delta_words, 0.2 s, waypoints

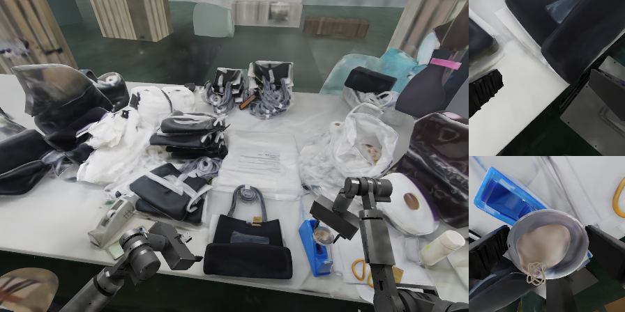R 370 841 449, 1 100 0, 71 -1 -70, 77. L -158 826 380, 39 87 32, 64 -1 -77, 96. Base. Camera 966, 0 68 73, 100 0 0

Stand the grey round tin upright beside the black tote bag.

R left 53 near 16 cw 10 close 10 L right 51 down 4 near 2 tipaway 1 cw 5 tipright 1 B500500500
